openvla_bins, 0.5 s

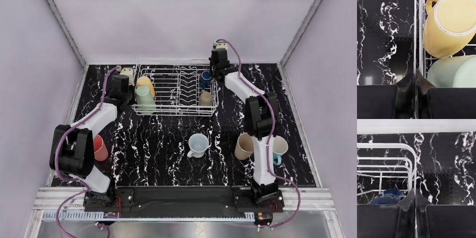R 183 -241 1100, 3 -44 90, 100 1 -3, 2. L -220 -106 1020, 2 -39 92, 100 3 -1, 3. Camera 952, -1 -50 -86

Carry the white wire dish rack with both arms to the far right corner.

128 126 126 129 127 128 0 128 124 124 131 128 128 0
